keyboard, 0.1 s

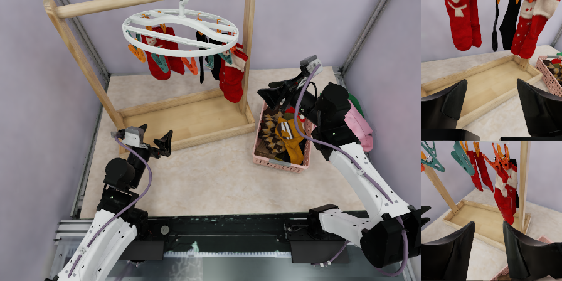R 144 595 501, -67 -4 75, 72 24 65, 48. L -200 690 422, 30 -12 95, 95 -6 -31, 87. Camera 955, -4 88 48, 100 4 0

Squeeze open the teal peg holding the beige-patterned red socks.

R> a11 r7 s1 i2 q1 j1 x1 L> a3 w1 q1
